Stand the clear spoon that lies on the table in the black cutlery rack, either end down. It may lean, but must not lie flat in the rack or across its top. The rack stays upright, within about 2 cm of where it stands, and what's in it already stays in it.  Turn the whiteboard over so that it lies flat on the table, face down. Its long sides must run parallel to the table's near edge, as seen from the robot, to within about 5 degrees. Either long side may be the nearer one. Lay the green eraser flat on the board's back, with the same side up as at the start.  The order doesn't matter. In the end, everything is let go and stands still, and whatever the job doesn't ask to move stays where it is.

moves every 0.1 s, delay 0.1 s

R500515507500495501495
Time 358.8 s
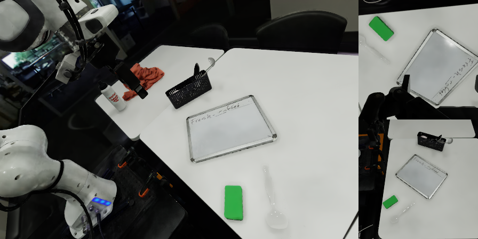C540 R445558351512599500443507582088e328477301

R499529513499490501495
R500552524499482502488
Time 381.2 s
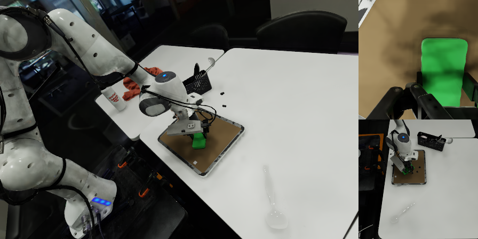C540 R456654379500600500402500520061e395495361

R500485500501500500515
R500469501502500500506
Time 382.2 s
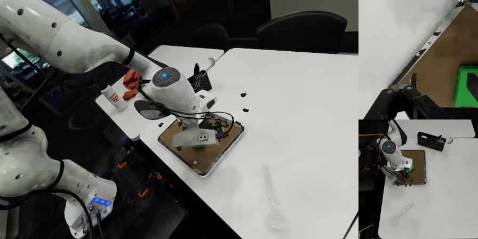C540 R473635352504599514402501521070e394485340

R536494433516493499493
R541496434516493499500
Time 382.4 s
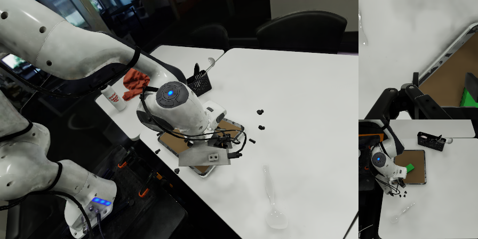C540 R476635342504598520402500520066e396485335

R543499433516493499492
R545501432516493498495
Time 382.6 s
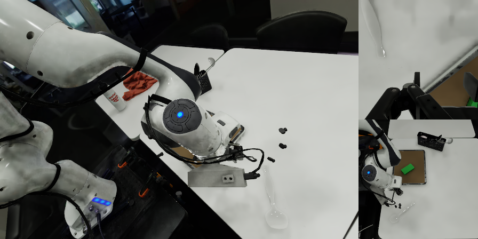C540 R484633328505596529402499518062e401488327

R546504432516493498492
R548505432516493498500
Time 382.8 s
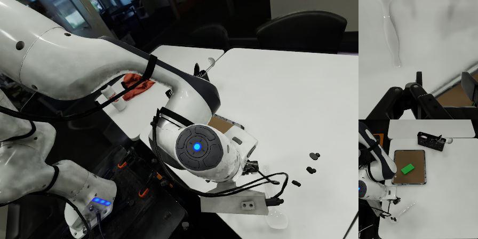C540 R490633316505593536401499517057e406491321

R547521448516493498494
R547536463517493497500
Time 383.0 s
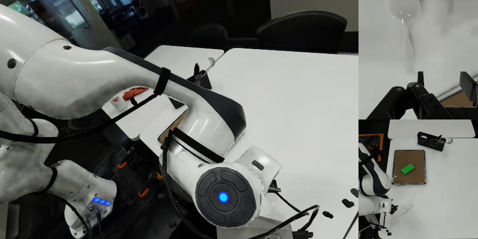C540 R496634304506590542401499515053e411497314

R536544490514494498500
R526547510511494499500
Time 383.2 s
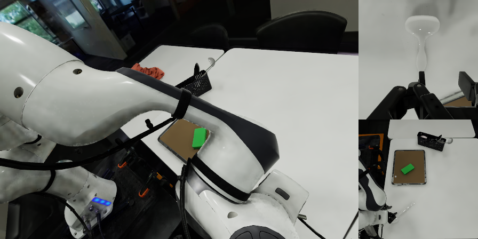C540 R502638297507587549401499515051e416505308

R517531517507494499500
R511512516504494499500
